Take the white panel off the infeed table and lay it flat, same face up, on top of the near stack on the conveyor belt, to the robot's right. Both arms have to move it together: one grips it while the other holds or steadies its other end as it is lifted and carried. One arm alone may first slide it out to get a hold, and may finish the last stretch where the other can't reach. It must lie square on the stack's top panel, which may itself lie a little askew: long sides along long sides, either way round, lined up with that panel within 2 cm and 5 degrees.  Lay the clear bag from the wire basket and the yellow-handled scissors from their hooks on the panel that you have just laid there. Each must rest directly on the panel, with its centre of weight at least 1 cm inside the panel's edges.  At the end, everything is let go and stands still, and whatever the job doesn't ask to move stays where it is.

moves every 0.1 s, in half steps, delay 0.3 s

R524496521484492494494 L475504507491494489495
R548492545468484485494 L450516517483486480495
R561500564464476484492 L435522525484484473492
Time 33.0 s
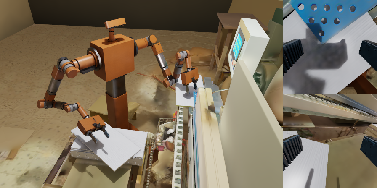C535 R443744479563533430437469429088e330743570 L601731593520595474425497433088e569733639

R568496565459472485494 L437520529490482467494
R572496567458470487493 L441518536498482463493
R575494566458468487495 L447514539506484463494
R580492566458466487494 L459508541518486462493
R582488565458464490495 L469504544523488462495e469516508
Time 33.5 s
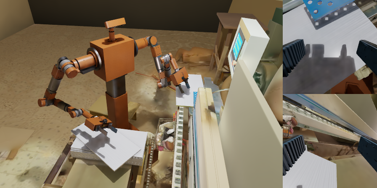C535 R457740492578501438445453431078e330742574 L588731597547582467437505423079e559744647

R585486567458462490495 L477502547528492463495e468518509
R586486569461462490500 L479502551532492467500
R591488570460462491495 L481502555536496468495
R593484569460460491496 L479504559537498471500e400544558
R595488571463460494495 L474510565537500474494e396542581
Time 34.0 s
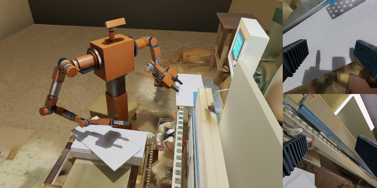C535 R480737511592473472461432437071e338747556 L580731609576563487455538419071e551749653

R599488572463462494500 L470516570540500474495
R596492572464464495494 L471522575541500475494
R596498572466464496500 L472524577541500475500e439512623
R599502572466462496495 L472530580544498478494e448502625
R601506570466464499500 L475536579546496482495
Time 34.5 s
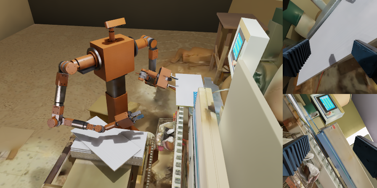C535 R506735532592465518476414454064e360751529 L575732626592540505472573437063e532757669

R599512569468466503494 L486538573544494483493
R596520566469466505495 L495536565543492485495e467486586
R592526565468466506492 L503534554542488486493e452486569
R592532565471466509494 L507536546541486490494
R578530553475470510492e634452517 L511528536534488492493
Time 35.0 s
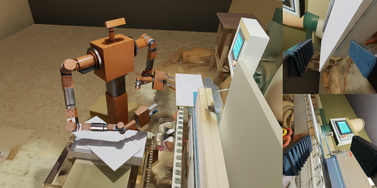C535 R532738552579477557489403478057e395745511 L570739645597516519490595469054e524757696

R565528541478476510493e615460536 L513522528528490493495e481494521
R535514521490488505500 L508512515515494498500e475496516
R510502504 L499506510506498500500
R497502497 L497502503
R497502497
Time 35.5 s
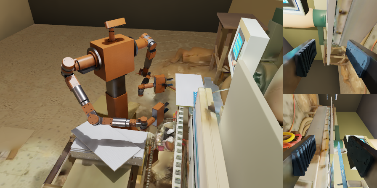C535 R552746567561499579499400500046e429733510 L572746654595501532500600497046e518755706

R497502495 L500502503
L500502503
hold
hold
hold
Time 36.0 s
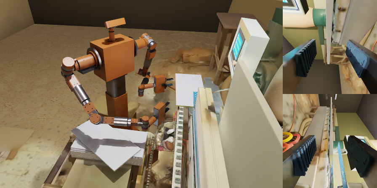C535 R553746567561500579500400500045e431732511 L572746655595501532500600498045e517755706

hold
L520498507501500501495
L542494516500500500495
L545494516500500500495
L542496513
L536496513
L532498512
L517500505499500499461
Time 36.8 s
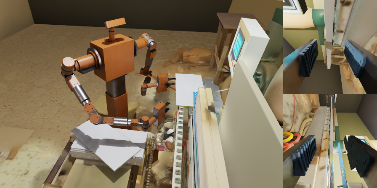C535 R553746567561500580500400500045e431732511 L579745658595501532499600500040e521754710

L504498501499500499461
L501498501500500500471
L500500500500500500484
L500502500500500500492
L500500500500500500492
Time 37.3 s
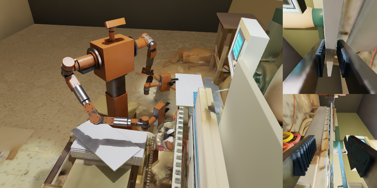C535 R553746567561500580500400500045e431732511 L585745659595500532500600500013e526753712

L500500500500500500492
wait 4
L489500509
L478500518
L474500520
L473500521
L476500521
L476502521
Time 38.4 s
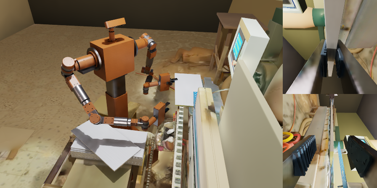C535 R553746567561500580500400500045e431732511 L583745661595500532500600500009e524752714

L477500520
L477500520
L487500512e478494513
L497500503e483498507
L499500501
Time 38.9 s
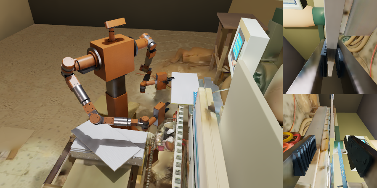C535 R553746567561500580500400500045e431732511 L576745667595500532500600500009e520750719

hold
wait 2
R511500518
R522498536
R522496541500500500495
R522496536500500500495e519510541
